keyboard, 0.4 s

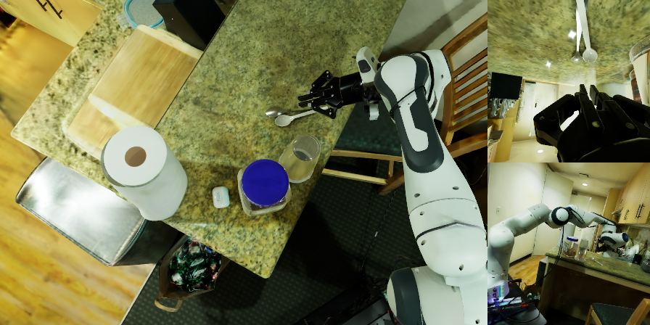R 165 888 411, -82 57 1, 0 2 -100, 14. Camera 997, 0 97 26, 100 0 0

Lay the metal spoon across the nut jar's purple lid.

> a4 f19 w5 k1 q1 l4
